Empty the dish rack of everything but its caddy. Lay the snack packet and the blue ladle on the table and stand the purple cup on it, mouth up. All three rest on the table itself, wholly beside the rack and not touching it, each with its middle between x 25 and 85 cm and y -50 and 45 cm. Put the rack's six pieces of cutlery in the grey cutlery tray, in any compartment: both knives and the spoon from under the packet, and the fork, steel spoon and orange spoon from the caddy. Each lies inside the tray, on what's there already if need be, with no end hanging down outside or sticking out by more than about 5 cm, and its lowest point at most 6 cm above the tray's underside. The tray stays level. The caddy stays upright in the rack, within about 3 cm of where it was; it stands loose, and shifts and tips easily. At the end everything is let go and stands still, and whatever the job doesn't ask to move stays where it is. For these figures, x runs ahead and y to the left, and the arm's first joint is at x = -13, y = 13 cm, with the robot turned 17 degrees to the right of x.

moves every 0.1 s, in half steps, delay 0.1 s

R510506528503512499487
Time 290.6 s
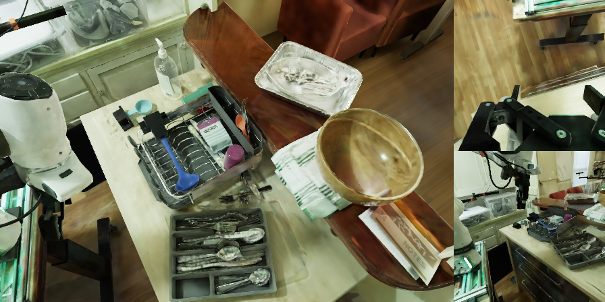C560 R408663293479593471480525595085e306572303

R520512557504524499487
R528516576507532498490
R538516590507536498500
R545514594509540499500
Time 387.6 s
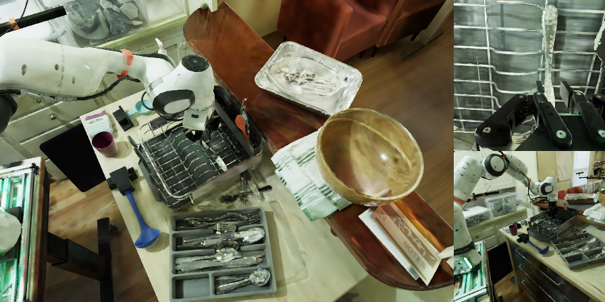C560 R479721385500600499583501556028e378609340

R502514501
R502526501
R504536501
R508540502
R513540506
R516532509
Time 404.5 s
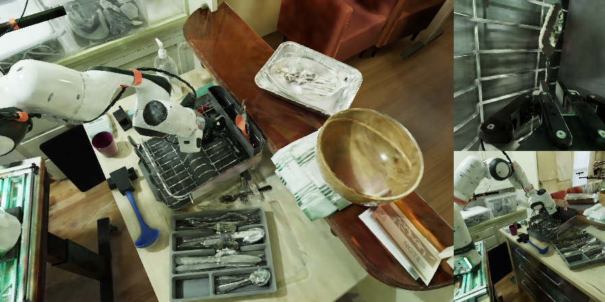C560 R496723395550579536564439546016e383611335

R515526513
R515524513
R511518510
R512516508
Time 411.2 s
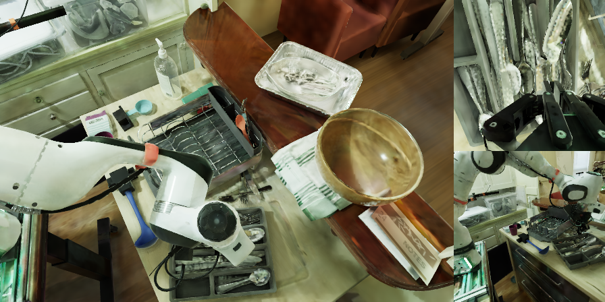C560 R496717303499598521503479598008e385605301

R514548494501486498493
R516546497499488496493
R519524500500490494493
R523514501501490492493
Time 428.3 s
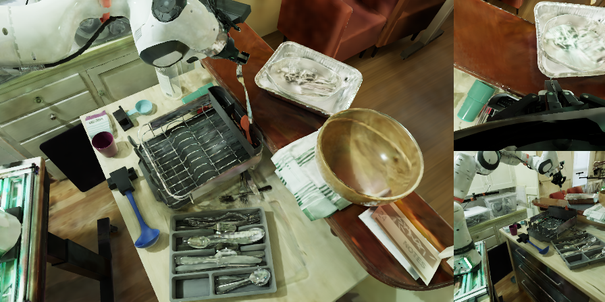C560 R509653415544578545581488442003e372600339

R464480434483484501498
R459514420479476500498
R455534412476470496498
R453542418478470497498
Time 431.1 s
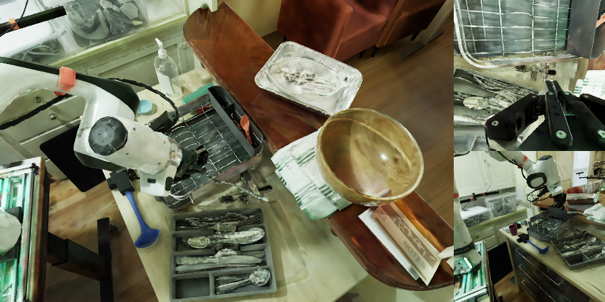C560 R482685337538588527574453548003e352578313

R473550453483466488498
R474552452481466488498
R476550457483468488498
R477554455483466488498
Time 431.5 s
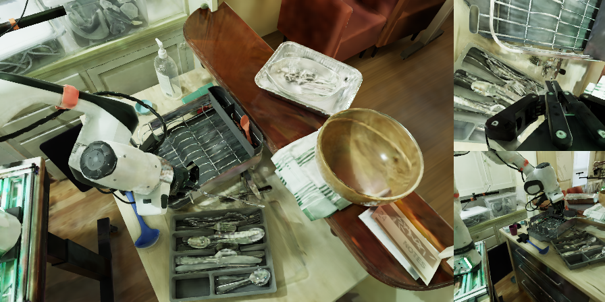C560 R477694328539589525563454563003e353578311

R477556453483466488498
R482556457483468488498
R488564458483470488498
R491574463484470491498
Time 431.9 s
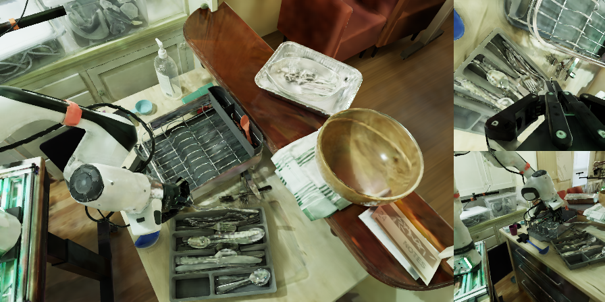C560 R472702319541588523550457575003e354579310

R494582467484472491498
R501592477490478493498
R509592490494484494498
R518586502497490497498
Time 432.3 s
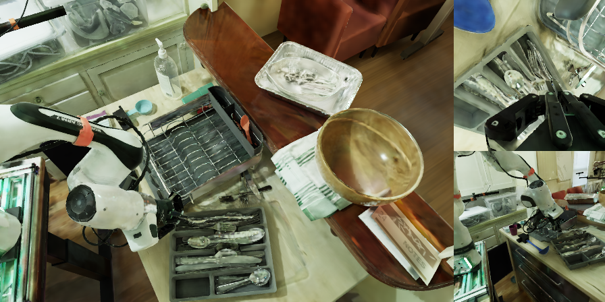C560 R467713312541589521540461583003e359581308

R529574509499492497498
R537548514499494496498
R539540515502496494498
R540532513502498494498
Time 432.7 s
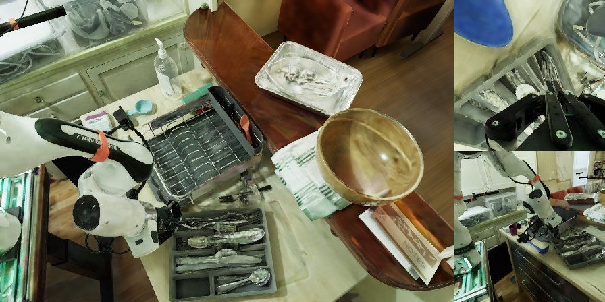C560 R465723311540589520538464585003e366585307

R538530512504498495498
R538528512
R536526512
R536524512
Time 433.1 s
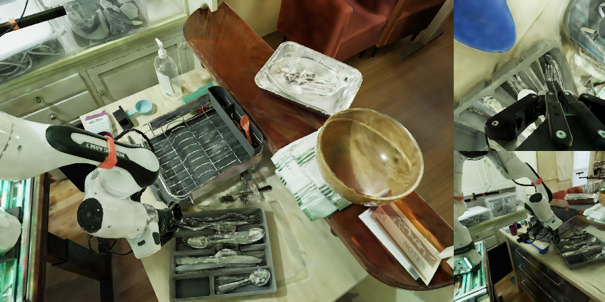C560 R466727312541589520538463585003e369588306

R536522512
R536524512
R535522509
R534518507
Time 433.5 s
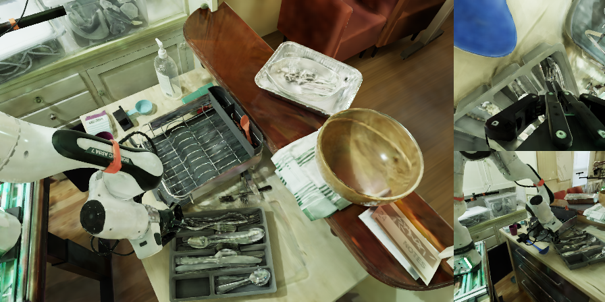C560 R466730312541589521537463585003e371589305

R534512507
R534508505501500496517
R532508504501500496517
R532508504501500496515
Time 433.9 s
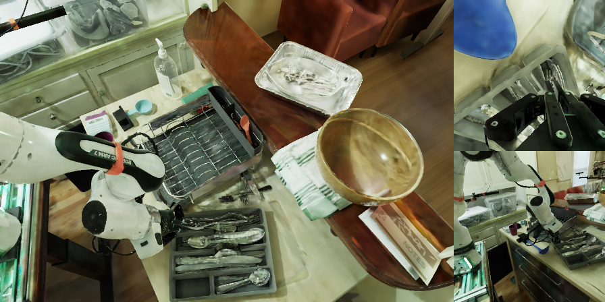C560 R466731312541589521537463585009e372590305

R527508507503500497505
R500500500500500500500
hold
hold
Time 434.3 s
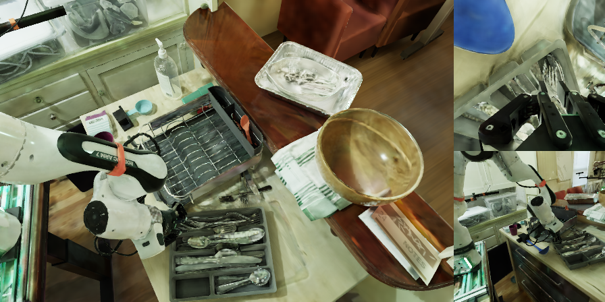C560 R468731312542588521537463585019e372591305

hold
R488456492
R476412482
R469368479502502501500
R457338490506504502500
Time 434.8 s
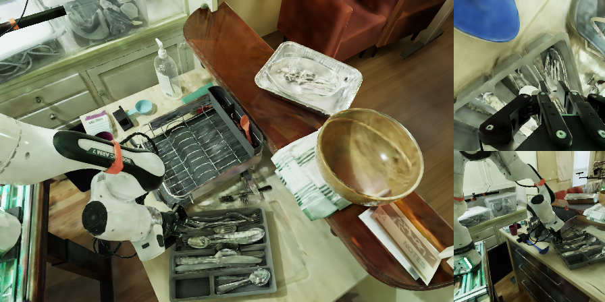C560 R469727309542589519537464586019e369588305

R463334524516514509500
R470344549524526516500
R486378569531534521500
R500408580533540523500
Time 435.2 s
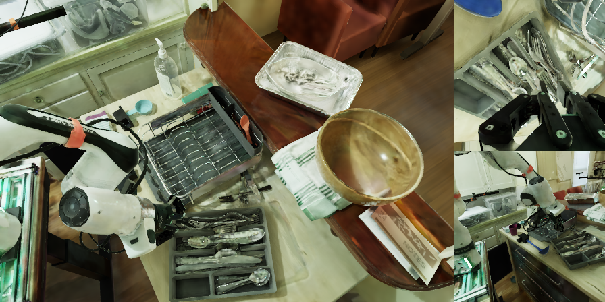C560 R470704309543588520543461581019e354579306

R514436582534542526500
R527448580533544527500
R538452579533544527500
R545452577531544527500
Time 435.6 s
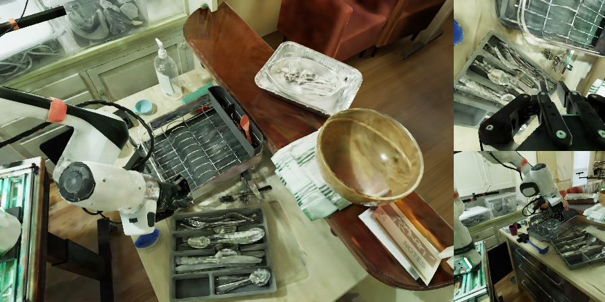C560 R473692320541588525562453563019e349576308

R532470557522532522500
R534476557522532522500
R537480560524534524500
R544478573527540528500
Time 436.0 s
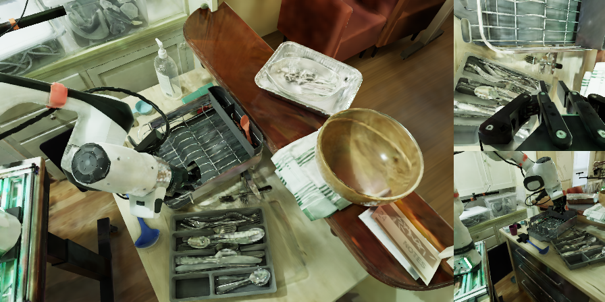C560 R479686328540587529575451545019e350577309

R548476580529542528500
R548480587531542529500
R548484587531542529500
R547490589531544529500
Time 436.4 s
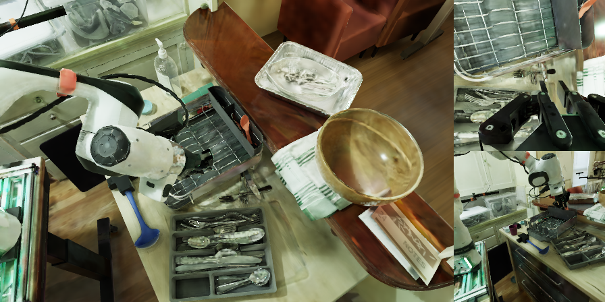C560 R486681339538586534586453521019e354579311

R548494591531544529500
R545500596531544529500
R544504598531544529500
R543510602533544529500
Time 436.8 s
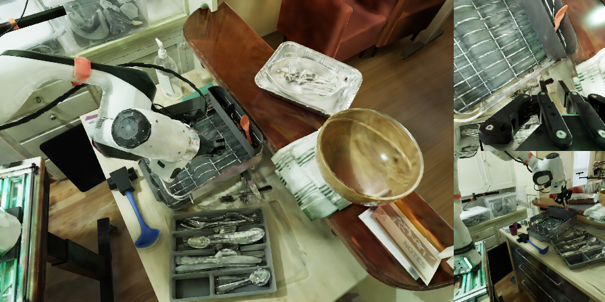C560 R493679351538584538592460496019e360582314

R542514604533546529500
R530512577524532522500
R532514577524532522500
R533514582526536523500
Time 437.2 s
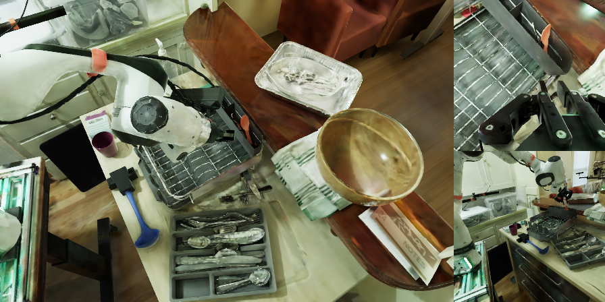C560 R498681363538582542592471474019e365587318

R527510567521530519500
R527512572521530519500
R528512570520530517500
R529512568520530517500
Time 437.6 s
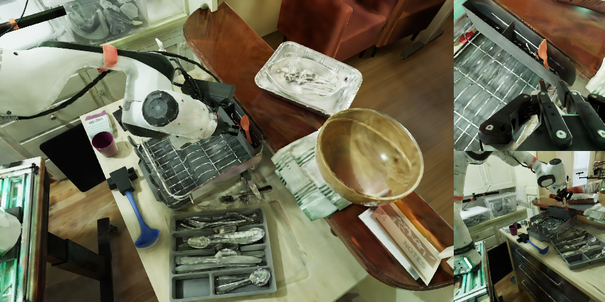C560 R501682372538581545589481459019e369590321

R523510554515522513500
R522508549513520513500
R520506542511518510500
R519504540511518510500
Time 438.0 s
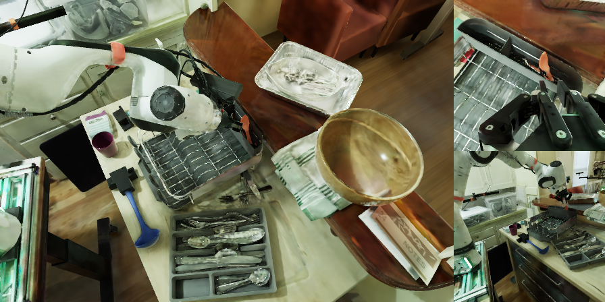C560 R504684378539580546585488449019e372593324

R517506539510516509500
R514506536510516509500
R514506536510514509500
R512504535508514509500
